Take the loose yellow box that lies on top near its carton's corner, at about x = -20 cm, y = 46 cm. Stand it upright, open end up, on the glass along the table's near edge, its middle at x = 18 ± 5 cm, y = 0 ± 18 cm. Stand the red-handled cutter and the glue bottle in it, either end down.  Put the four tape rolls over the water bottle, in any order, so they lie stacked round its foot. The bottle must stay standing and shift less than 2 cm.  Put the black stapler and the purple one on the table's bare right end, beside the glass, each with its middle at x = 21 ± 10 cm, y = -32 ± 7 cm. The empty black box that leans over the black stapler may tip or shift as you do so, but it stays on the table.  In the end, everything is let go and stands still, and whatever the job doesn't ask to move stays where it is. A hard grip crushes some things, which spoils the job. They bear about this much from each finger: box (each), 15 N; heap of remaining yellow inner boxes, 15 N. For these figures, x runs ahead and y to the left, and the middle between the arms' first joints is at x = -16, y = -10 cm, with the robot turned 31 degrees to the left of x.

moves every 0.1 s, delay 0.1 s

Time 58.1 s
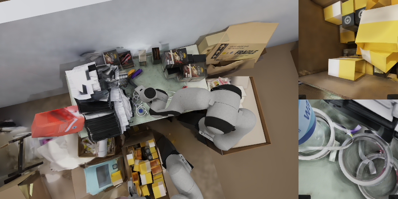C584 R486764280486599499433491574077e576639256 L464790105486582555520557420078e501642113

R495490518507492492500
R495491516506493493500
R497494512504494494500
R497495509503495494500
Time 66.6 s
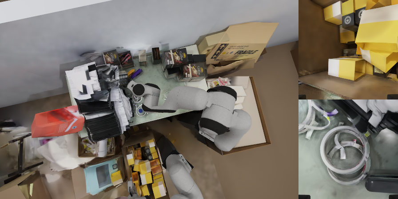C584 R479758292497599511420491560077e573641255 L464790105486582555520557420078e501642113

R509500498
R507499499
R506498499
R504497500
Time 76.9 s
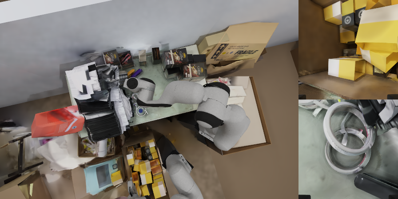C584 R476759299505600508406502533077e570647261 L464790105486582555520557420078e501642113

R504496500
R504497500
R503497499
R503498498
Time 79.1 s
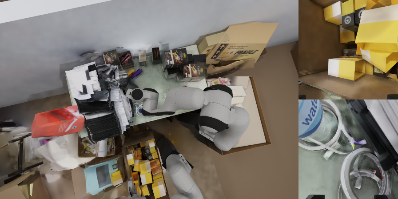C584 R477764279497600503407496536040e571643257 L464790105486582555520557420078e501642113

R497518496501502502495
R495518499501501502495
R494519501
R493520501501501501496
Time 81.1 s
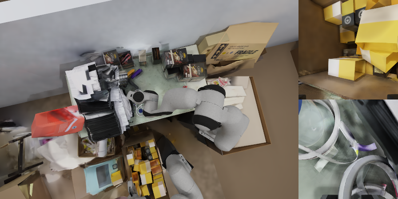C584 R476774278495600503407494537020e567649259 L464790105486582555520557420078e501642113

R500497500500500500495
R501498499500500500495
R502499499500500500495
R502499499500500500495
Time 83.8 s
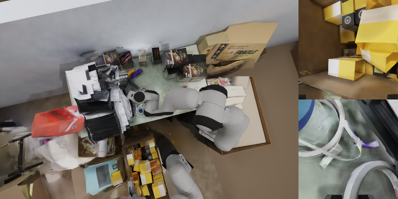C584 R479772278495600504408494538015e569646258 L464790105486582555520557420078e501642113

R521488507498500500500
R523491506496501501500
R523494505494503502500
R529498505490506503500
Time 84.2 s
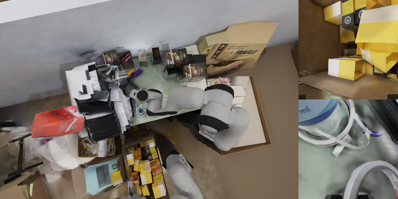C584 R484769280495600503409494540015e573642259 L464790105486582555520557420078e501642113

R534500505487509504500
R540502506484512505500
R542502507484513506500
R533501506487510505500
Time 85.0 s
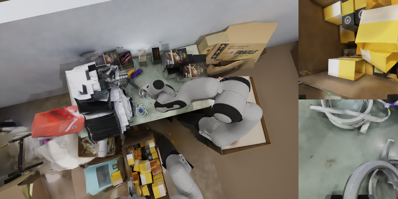C584 R503770283486598483420499560015e587638267 L464790105486582555520557420078e501642113

R513498501493504504500
R510498502494504504500
R508499502495503503500
R508499502495503503500
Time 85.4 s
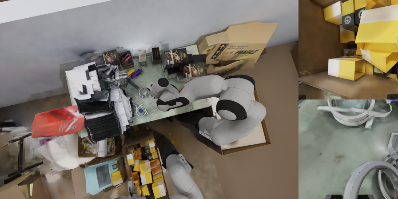C584 R508770283483596479423501564015e591638270 L464790105486582555520557420078e501642113

R507499502495503503500
R507499502495503504500
R505499502496502504500
R502499502497501503500
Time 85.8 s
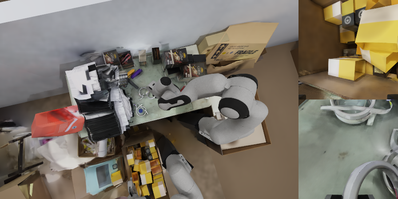C584 R510770284481595476425502566015e593637271 L464790105486582555520557420078e501642113

R499499501497501503500
R497499501498500503500
R496499500498500503500
R497499501
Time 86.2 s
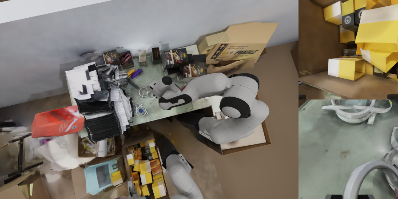C584 R511770284481595476426502567015e595637271 L464790105486582555520557420078e501642113

R498500501
R498500502
R498501501
R498502500
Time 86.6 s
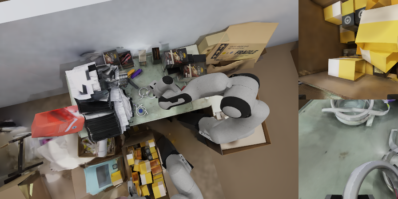C584 R511769284479594475426501567015e595637272 L464790105486582555520557420078e501642113

R498502499
R498502499
R498502500
R499502500
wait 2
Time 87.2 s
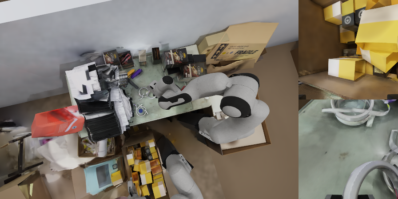C584 R511770284479594474426501567015e595638272 L464790105486582555520557420078e501642113

hold
R499499502
R499499502
hold
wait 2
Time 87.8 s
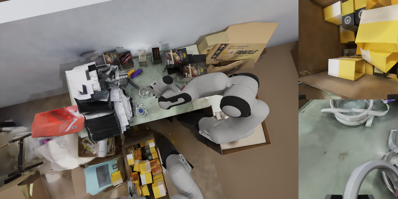C584 R510770284478594474426501567015e595638272 L464790105486582555520557420078e501642113

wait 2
R504502498502502502500
R508503497505505504500
R515504494509509509500
R522506490512512511500
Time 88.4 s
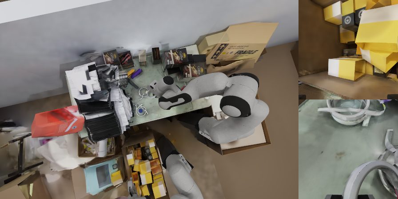C584 R510770285473594479428495570015e595638272 L464790105486582555520557420078e501642113

R527507487513513513500
R530507486513514513500
R523504488509510509500
R518507490507509507500
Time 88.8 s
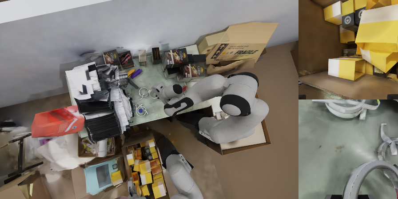C584 R516772283461592494438478575015e595639274 L464790105486582555520557420078e501642113

R513508493505507506500
R510507495504506504500
R507510496502504502500
R505511496502503501500
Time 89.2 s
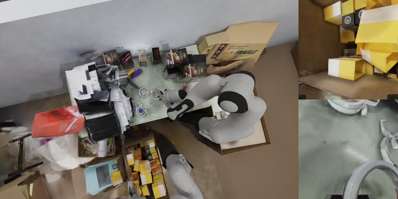C584 R519774281455589501444471577015e594642276 L464790105486582555520557420078e501642113

R503511497
R501509497
R501509497
R500509499
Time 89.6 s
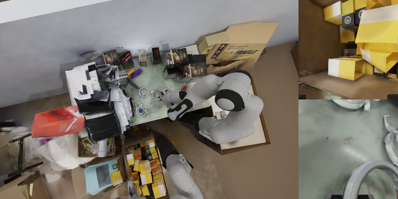C584 R520777281455589502445470578015e593645279 L464790105486582555520557420078e501642113

R499509500
R498507500
R498505500
R498503500
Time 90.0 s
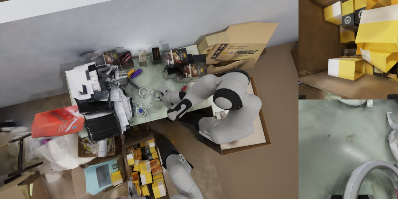C584 R521779280455589502446470579015e592646279 L464790105486582555520557420078e501642113

R499501500
R499501500501500500516
R499501500501500500516
R499500500501500500510
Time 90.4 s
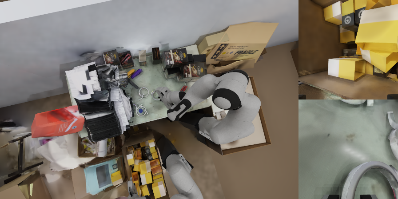C584 R520779280455589503446470578026e591647279 L464790105486582555520557420078e501642113

hold
hold
hold
hold
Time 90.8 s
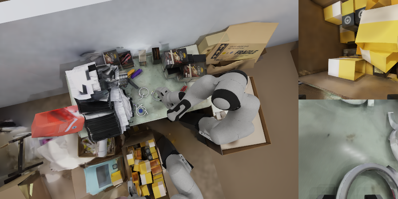C584 R520779280455589504445469578029e590647279 L464790105486582555520557420078e501642113

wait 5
R503491499
R505482499
R509475502499501498500
R513469504498503495500
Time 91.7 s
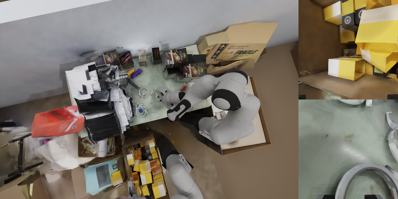C584 R520778281454589504447469579029e591646278 L464790105486582555520557420078e501642113

R518468509495506489540
R521469513494509484540
R523468517493512481535
R521468519493513479513
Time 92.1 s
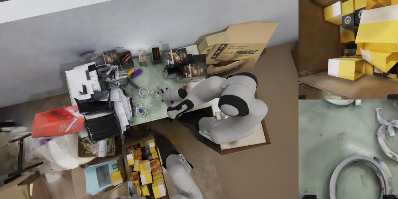C584 R523772285464593501451480585074e594636269 L464790105486582555520557420078e501642113

R519467520494514479505
R516467519494514480500
R513470514494513483500
R513476511494510485500
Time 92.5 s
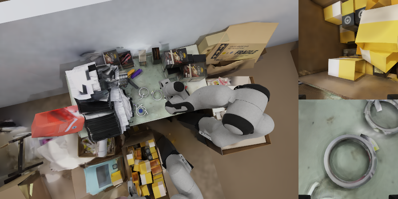C584 R527765292483599498461495592077e594628255 L464790105486582555520557420078e501642113

R511485507496506489500
R510492503497503493500
R508496500498501496500
R507498497499500497500
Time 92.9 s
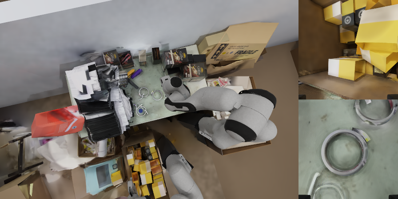C584 R529761295489599496466500594077e595626250 L464790105486582555520557420078e501642113

R506498497499500497500
R506498497499499497500
R505497497
R503496499
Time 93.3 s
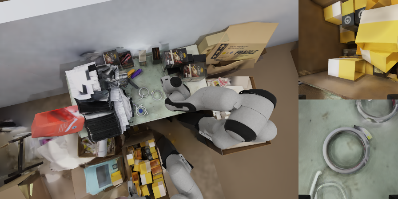C584 R530762294491599495466501594077e595625250 L464790105486582555520557420078e501642113

R502496499
R501497499
hold
hold
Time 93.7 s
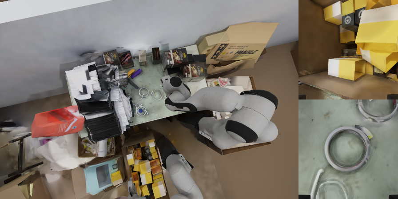C584 R530761294492600495466502594077e595625249 L464790105486582555520557420078e501642113

R502501499
R502502499
R502501500
R501501500
hold
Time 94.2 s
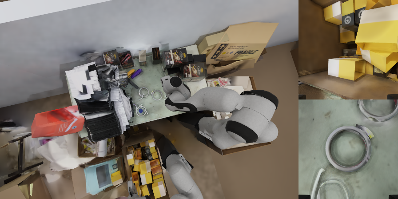C584 R530761294492600495466502594077e595625249 L464790105486582555520557420078e501642113

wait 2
R500502498500504500500
R500504496500508500500
R501508492501515500500
R501511490501520501500
R501514487501523501500
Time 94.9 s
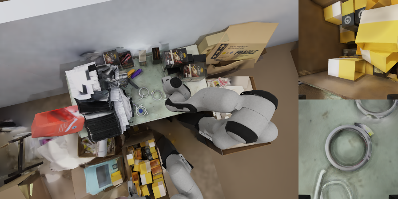C584 R531762292492600496477502597077e595625249 L464790105486582555520557420078e501642113

R501517487501524501500
R497525488501524501500
R494534490500523501500
R489541494500516501500
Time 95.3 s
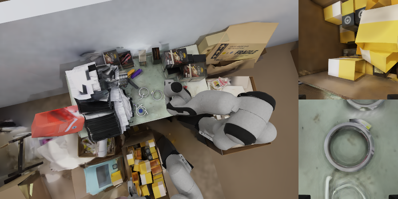C584 R532766288491600499501501600077e592626249 L464790105486582555520557420078e501642113

R487545499500509500500
R488537503500504500500
R486533506
R485530507
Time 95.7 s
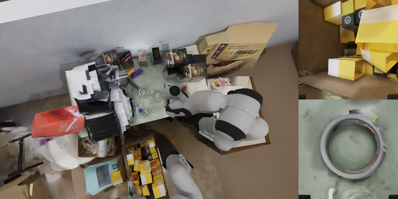C584 R530775286492600499508502600077e585631252 L464790105486582555520557420078e501642113

R486523507
R488522506
R490521505
R492517505
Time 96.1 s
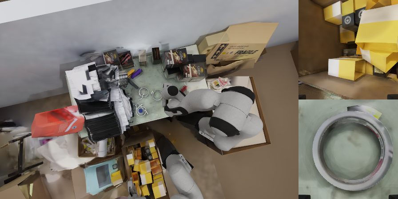C584 R529779286492600499508502600077e582634254 L464790105486582555520557420078e501642113

R492514505
R493512505
R492510505
R493509504
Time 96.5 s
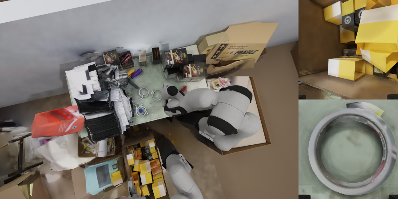C584 R529780286492600499508502600077e580635255 L464790105486582555520557420078e501642113

R493509504
R491509504
R490507503
R489505502
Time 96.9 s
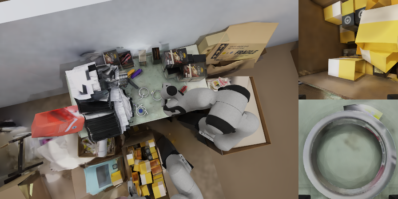C584 R527782287491600499508501600077e579636256 L464790105486582555520557420078e501642113

R488502501
R491500501
R494500500
R496500500
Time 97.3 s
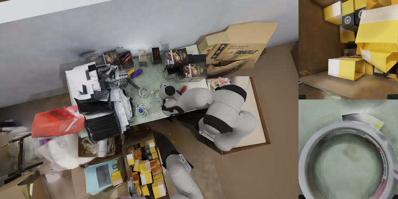C584 R524782288491600500508501600077e577638257 L464790105486582555520557420078e501642113

R497500500499501500495
R496499501499501500495
R496499500499500500495
R496499500499500499495
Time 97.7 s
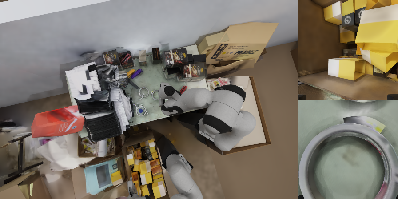C584 R523782288490600500509501600075e577638257 L464790105486582555520557420078e501642113

R497500499499500499495
R497500499499500499509
hold
hold
